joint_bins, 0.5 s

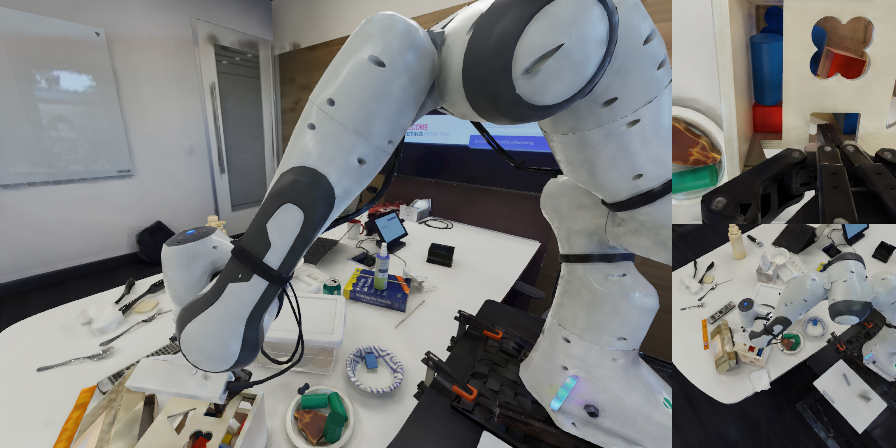R joints 53 45 -12 -106 13 150 89, 476 411 135, 1 -1 -100, 84 55 0, 0. Camera 85 557 621, 61 -72 -32, -76 -65 3

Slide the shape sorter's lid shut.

129 123 128 118 128 133 128 0
